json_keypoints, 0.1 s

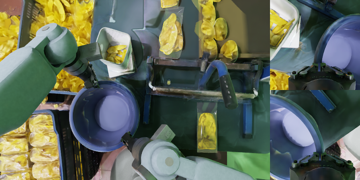R 324 104 133, -3 46 -89, -73 -62 -30, 6. L 531 208 130, -26 -8 -96, -92 -27 28, 6. Camera 463 -7 847, 7 9 -99, 1 -100 -9
{"right": {"points": [327.5, 49.3, 239.6, 333.8, 112.3, 136.9, 315.0, 96.5, 129.3]}, "left": {"points": [562.3, 217.6, 245.3, 518.5, 204.9, 133.5, 542.6, 212.0, 126.3]}}

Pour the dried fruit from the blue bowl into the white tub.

{"right": {"points": [327.5, 48.6, 231.4, 330.8, 111.2, 128.7, 316.0, 99.1, 122.8]}, "left": {"points": [562.4, 216.6, 234.7, 519.5, 206.3, 122.6, 537.8, 211.8, 116.9]}}
